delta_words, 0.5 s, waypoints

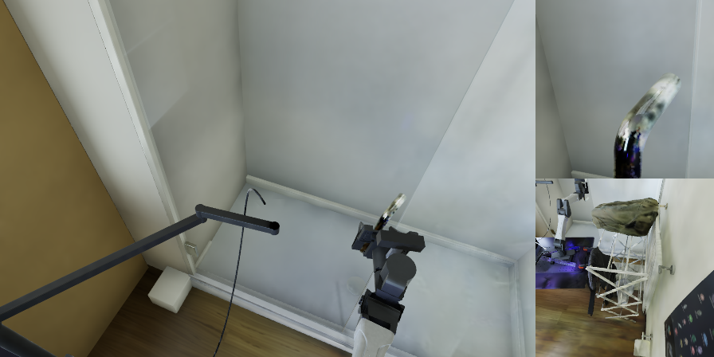R 280 752 484, 12 -2 99, 99 9 -12, 74. Camera 1010, 0 76 66, 100 -1 0

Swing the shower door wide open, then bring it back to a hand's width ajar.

R right 1 down 12 tipnear 2 cw 1 tipleft 1 close 11
